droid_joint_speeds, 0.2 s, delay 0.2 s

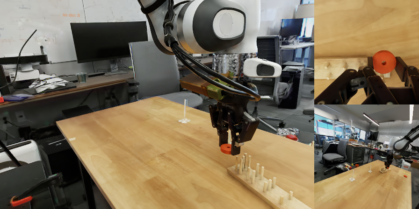R joints -10 27 3 -118 -4 144 7, 581 -70 100, -3 -1 -100, 19 98 -2, 36. Camera 210 -357 357, 50 81 -31, 84 -54 -7

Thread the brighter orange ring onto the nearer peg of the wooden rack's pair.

[-0.17, 0.17, -0.04, 0.29, 0.03, -0.20, -0.22, 1.00]
